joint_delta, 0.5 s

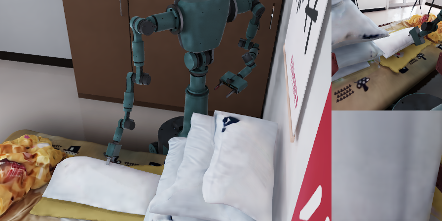R joints 97 -87 146 19 11 16 -115, 129 -695 111, 37 -54 -76, -58 50 -64, 80. L joints -67 -78 142 -118 -41 39 51, 276 18 500, 13 -94 -32, -98 -16 8, 86. Base. Head -25 43. Camera 1670 -1205 1610, -71 42 -56, 51 86 0

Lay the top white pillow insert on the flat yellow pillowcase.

R504504504490501496490501 B500500500
